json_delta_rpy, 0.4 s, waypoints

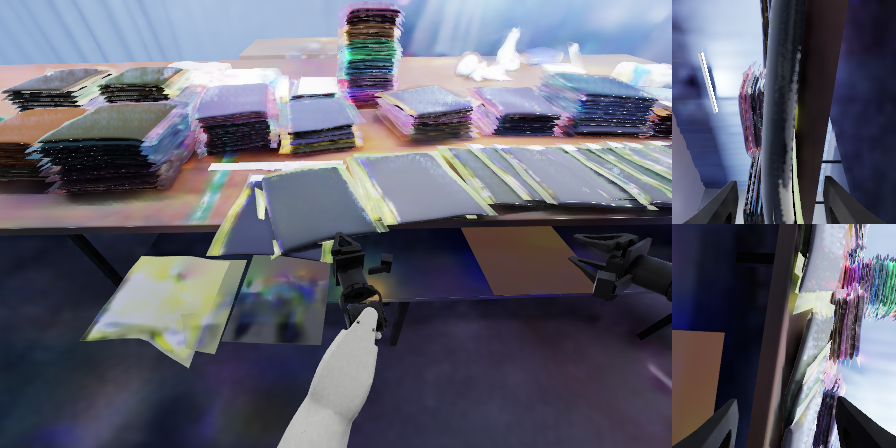R 551 -459 67, 85 40 -34, 31 15 94, 54. L 628 53 13, 97 22 1, 1 1 -100, 47. Base. Head 0 44. Camera 158 56 513, 73 1 -68, 0 -100 -2

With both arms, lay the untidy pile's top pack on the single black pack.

{"right": {"position": {"x": 0.0, "y": -0.1, "z": -0.1}, "rotation": {"roll": -0.1, "pitch": 0.0, "yaw": -0.1}}, "left": {"position": {"x": 28.3, "y": 10.0, "z": 9.4}, "rotation": {"roll": 0.2, "pitch": -0.5, "yaw": 0.0}, "grip": 0.45}}
